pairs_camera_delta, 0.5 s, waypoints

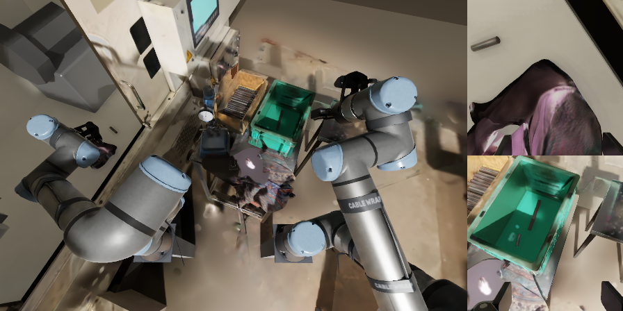R 329 -133 730, 1 -3 100, 100 3 -1, 87. L -619 -16 914, -17 23 96, 57 81 -10, 87. Camera 1017, 0 -46 -89

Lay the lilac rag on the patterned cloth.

R: grip=+1 | L: position x=-1 y=+2 z=+8 grip=-53
